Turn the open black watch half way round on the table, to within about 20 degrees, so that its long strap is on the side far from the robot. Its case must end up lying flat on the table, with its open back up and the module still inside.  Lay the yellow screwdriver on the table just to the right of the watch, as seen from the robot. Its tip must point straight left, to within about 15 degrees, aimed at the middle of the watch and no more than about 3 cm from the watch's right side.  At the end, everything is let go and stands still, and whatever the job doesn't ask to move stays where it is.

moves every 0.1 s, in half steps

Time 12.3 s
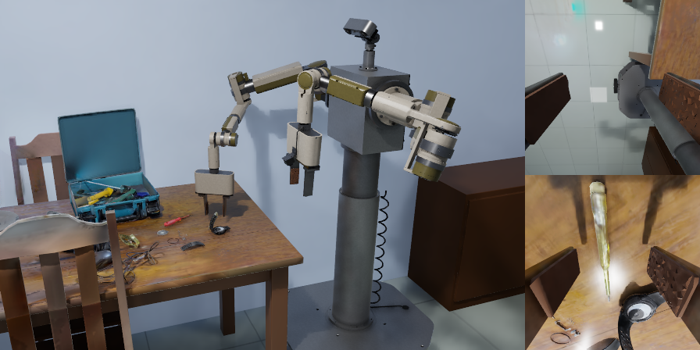C520 R455709713500600500598501482064 L528634592498600501465498593084

R492524516500484500500
R497510508
hold
hold
hold
hold
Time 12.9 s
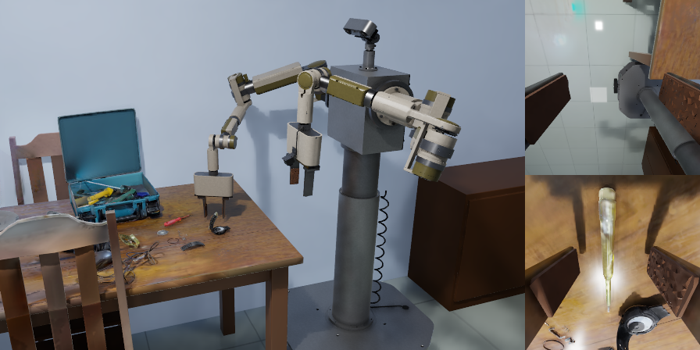C520 R454712715500600500599501488064 L528634592498600501465498593084

R497506503500502500478
R492512504502502501478
R494510504502500501492
R497510501500500500482
R498512499500502500482
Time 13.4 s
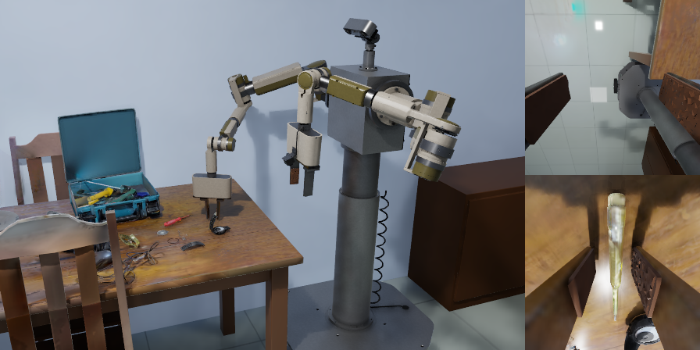C520 R452714716499600501599501487030 L528634592498600501465498593084

R500514500500502500493
R500508500
R500504500500500500472
R500500500500500500473
R500500500500500500489
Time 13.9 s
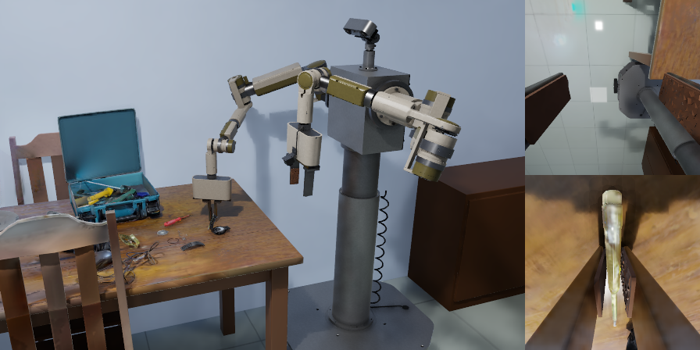C520 R452716716499600501599501486012 L528634592498600501465498593084

R500500500500500500488
R500500500500500500488
R500478500
R500456500
R498468499
R496490501
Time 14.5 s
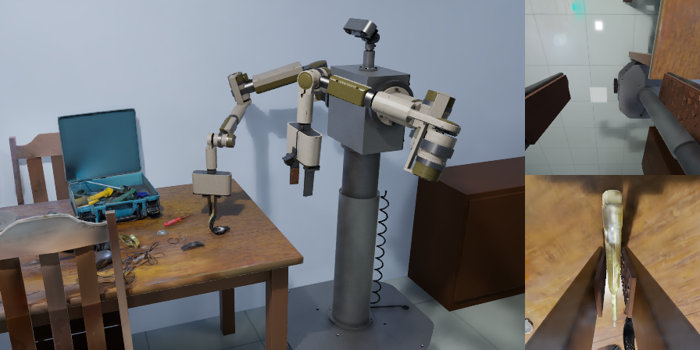C520 R452710716499600501599501487012 L528634592498600501465498593084

hold
hold
R498500506500486500490
R496500511498472499490
R493502512498470499490
R493502512500472500490
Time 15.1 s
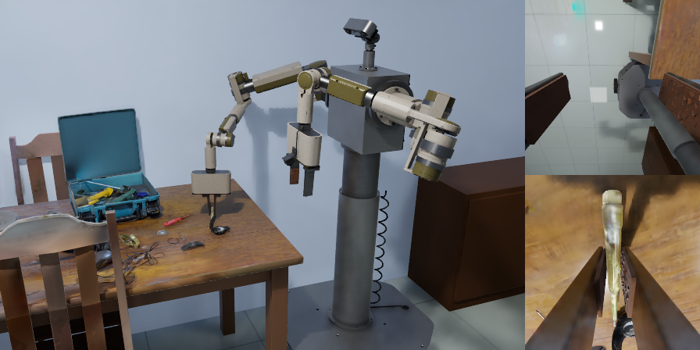C520 R451710718499600500600501506012 L528634592498600501465498593084

R494506511500470500490
R493508508500470500490
R494512506500472500490
R496514505500470500490
R499518504500482500490
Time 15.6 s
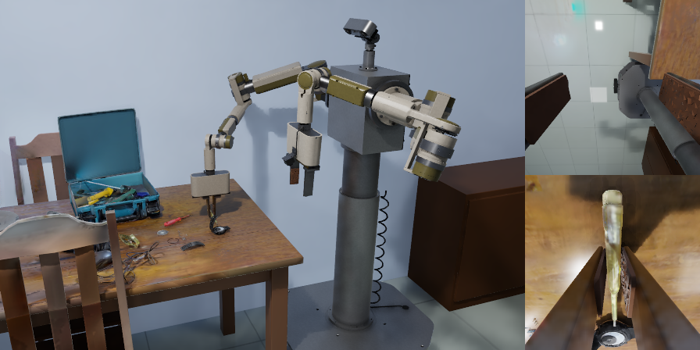C520 R451713719499600500594501533012 L528634592498600501465498593084

R499520502
R499514502
R500508500
R500504500500500500520
R500502500502500501520
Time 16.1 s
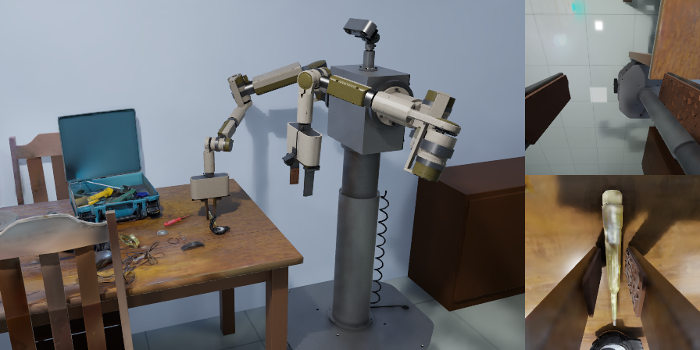C520 R450716720499600500594501533026 L528634592498600501465498593084

R500500500502500501510
hold
hold
hold
R500476500500500500518
R500450500500500500518
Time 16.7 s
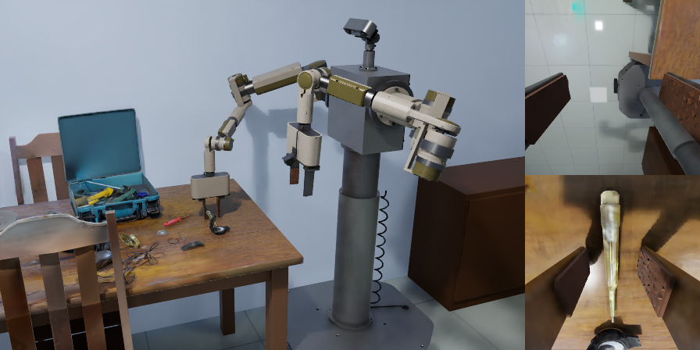C520 R451713720499600501594500533047 L528634592498600501465498593084

R492422510500500500525
R487404523500500500520
R480406537499500502520
R478416549499502502514
R484454532
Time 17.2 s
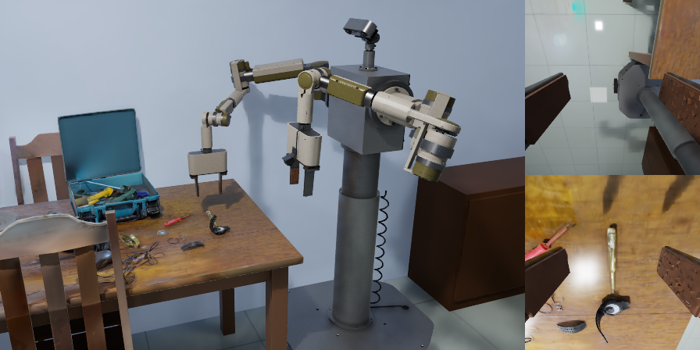C520 R447692728499600501595500532083 L528634592498600501465498593084

R492486510
hold
hold
hold
hold
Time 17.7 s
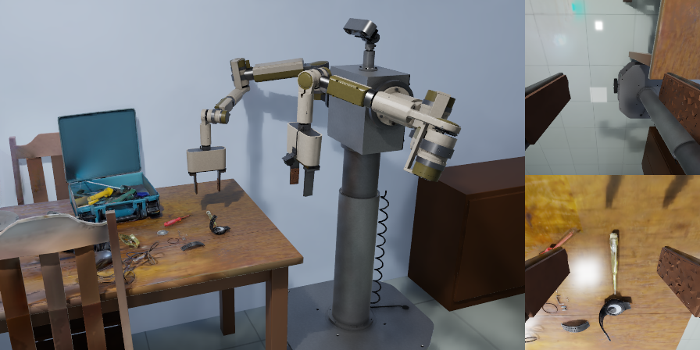C520 R446691729499600501595501532083 L528634592498600501465498593084

hold
hold
hold
hold
hold
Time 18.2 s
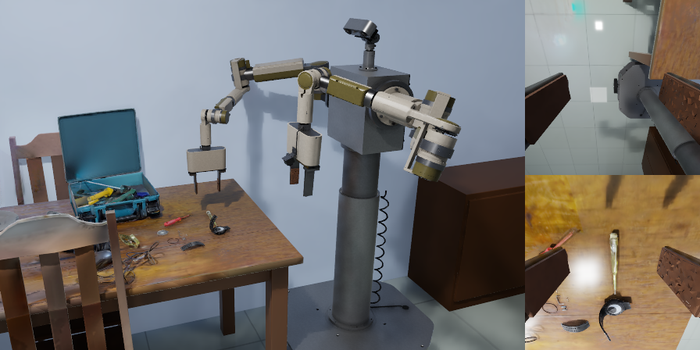C520 R446691729499600501595501532083 L528634592498600501465498593084

hold
hold
hold
hold
hold
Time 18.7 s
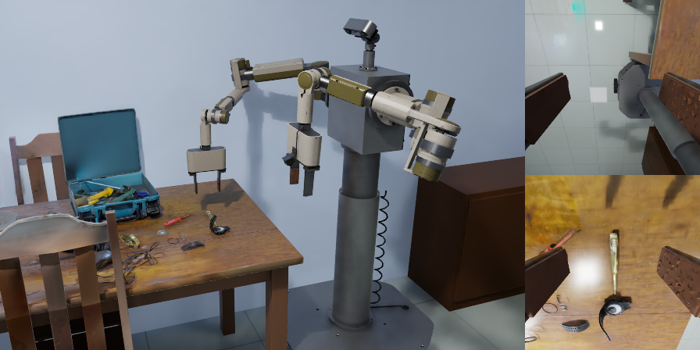C520 R446691729499600501595501532083 L528634592498600501465498593084

done
